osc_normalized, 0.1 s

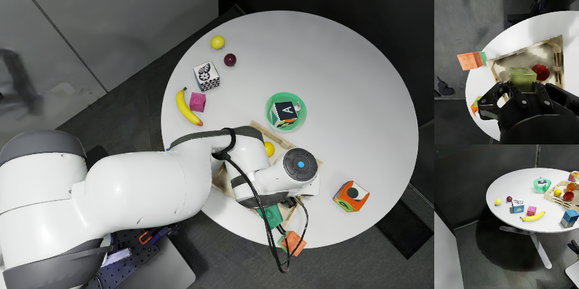R 548 -255 160, 0 -1 -100, 4 100 -1, 45. Camera 340 -255 1063, 18 24 -95, 78 -63 -1

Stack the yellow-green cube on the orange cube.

[-0.025, -0.086, 0.016, 0.001, 0.002, 0.020, 0.90]
